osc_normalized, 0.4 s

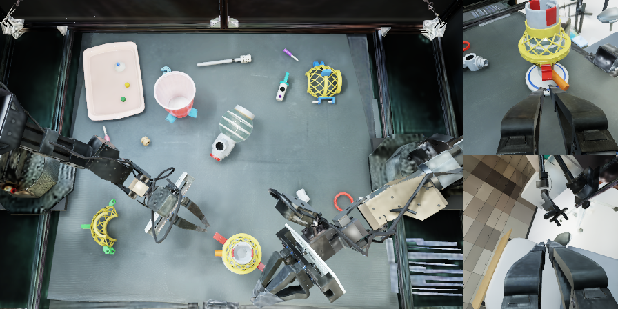R -265 -61 333, -56 83 -6, 51 30 -81, 0. L -137 41 89, -51 -80 -31, -84 55 -3, 0. Camera -207 -15 934, 27 -1 -96, 0 -100 1

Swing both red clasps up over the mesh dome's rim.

[-0.226, -0.172, -0.870, -0.675, -0.440, 0.014, 1.00, 0.002, -0.001, 0.000, 0.001, 0.003, 0.007, 0.99]
